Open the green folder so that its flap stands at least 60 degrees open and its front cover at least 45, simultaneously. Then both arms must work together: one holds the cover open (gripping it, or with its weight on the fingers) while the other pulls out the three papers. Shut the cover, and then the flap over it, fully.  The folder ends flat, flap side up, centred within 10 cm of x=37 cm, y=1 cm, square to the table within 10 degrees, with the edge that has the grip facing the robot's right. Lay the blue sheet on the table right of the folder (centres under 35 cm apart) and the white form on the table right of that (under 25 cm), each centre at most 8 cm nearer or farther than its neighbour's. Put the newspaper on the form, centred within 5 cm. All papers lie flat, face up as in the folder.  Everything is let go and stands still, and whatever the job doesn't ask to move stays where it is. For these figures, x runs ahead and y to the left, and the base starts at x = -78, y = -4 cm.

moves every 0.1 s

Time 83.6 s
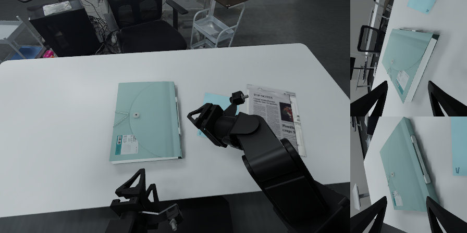C559 R517600305444564553563574476059e589603240 L482608268513546588536580453060e399588209

R522481493505501503500
R507485495503499502500
R501489496503498502500
R498490497503498501500
R500493497
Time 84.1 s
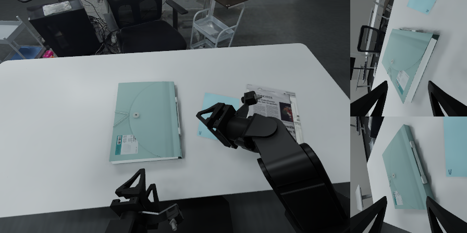C559 R520598305444562555561576477059e592602236 L482608268513546588536580453060e399588209

R498492497
R498491497503498501500
R499493498
R500497498
hold
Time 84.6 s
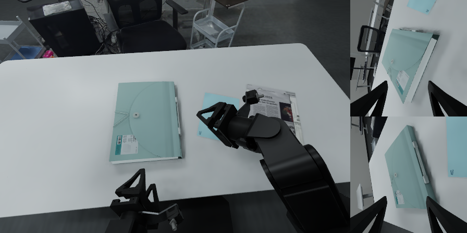C559 R520596304443560555561577479059e593602236 L482608268513546588536580453060e399588209

hold
hold
hold
hold
hold
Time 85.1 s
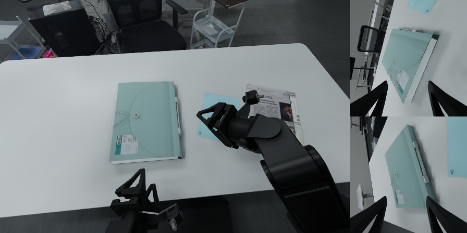C559 R520596304443560555561577480059e593602236 L482608268513546588536580453060e399588209

hold
hold
hold
hold
hold
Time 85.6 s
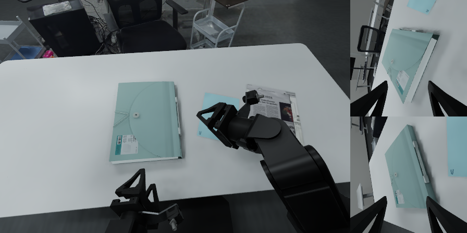C559 R520596304443560555561577480059e593602236 L482608268513546588536580453060e399588209

hold
hold
hold
hold
hold
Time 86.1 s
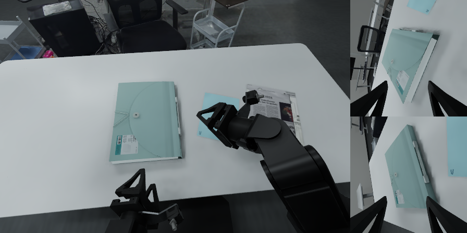C559 R520596304443560555561577480059e593602236 L482608268513546588536580453060e399588209

done
